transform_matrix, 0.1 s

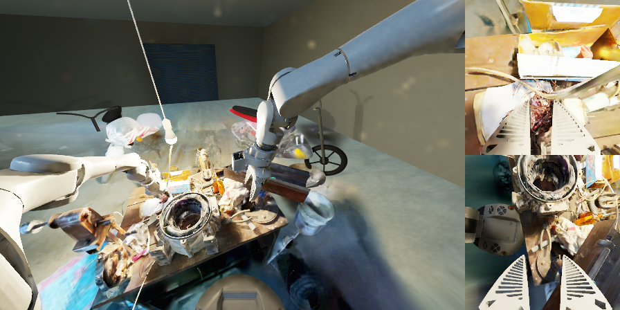R 424 -39 326, 13 12 -98, 98 15 15, 72. L 604 485 57, 30 6 -95, 23 -97 1, 45. Base. Camera 51 27 760, 83 1 -56, 0 -100 -1
right matrix: -0.165 0.978 0.130 0.424 0.982 0.150 0.117 -0.039 0.094 0.147 -0.985 0.326; gripper: 0.072
left matrix: 0.927 0.228 0.297 0.604 0.222 -0.973 0.055 0.485 0.302 0.015 -0.953 0.057; gripper: 0.045
base: 0.000 0.000 0.000

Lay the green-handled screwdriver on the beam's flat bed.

right matrix: -0.176 0.976 0.125 0.429 0.980 0.162 0.115 -0.037 0.092 0.143 -0.985 0.286; gripper: 0.074
left matrix: 0.928 0.228 0.296 0.603 0.222 -0.973 0.055 0.485 0.300 0.015 -0.954 0.038; gripper: 0.000
